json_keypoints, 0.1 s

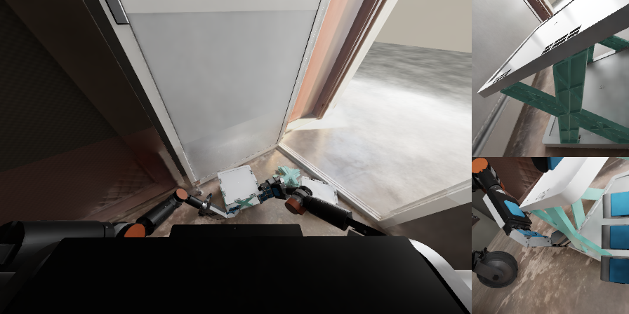R 533 -151 158, -39 92 0, 0 0 100, 52, tips -100 -58 140, -109 -126 141, -82 -141 138, -55 -157 135. L 507 117 113, 97 -19 -14, -22 -94 -27, 144, tips -104 36 147, -157 205 127, -127 222 126, -94 234 127. Base. Camera 130 -2 958, 66 0 -75, 0 -100 -1
{"right": {"points": [579.8, -261.5, 158.6, 533.2, -151.0, 122.6, 533.3, -150.8, 194.2], "thumb": [-99.9, -58.5, 140.3], "index": [-109.2, -125.9, 141.5], "middle": [-81.6, -140.9, 137.7], "ring": [-55.0, -156.9, 134.7]}, "left": {"points": [390.5, 139.5, 130.1, 489.1, 40.3, 90.4, 525.2, 194.0, 135.5], "thumb": [-104.1, 35.7, 147.0], "index": [-156.9, 204.6, 127.0], "middle": [-126.8, 221.5, 126.2], "ring": [-94.3, 234.1, 127.1]}, "base": [0.0, 0.0, 0.000]}

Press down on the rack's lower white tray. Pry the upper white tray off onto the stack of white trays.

{"right": {"points": [577.0, -254.7, 158.2, 530.5, -144.1, 121.7, 530.6, -144.1, 194.8], "thumb": [-99.9, -57.7, 140.7]}, "left": {"points": [391.1, 139.3, 126.7, 489.7, 40.1, 86.8, 525.8, 194.0, 132.2], "thumb": [-104.5, 35.5, 147.0], "index": [-157.0, 204.8, 126.9], "middle": [-126.8, 221.4, 126.2], "ring": [-94.7, 234.7, 126.8]}}
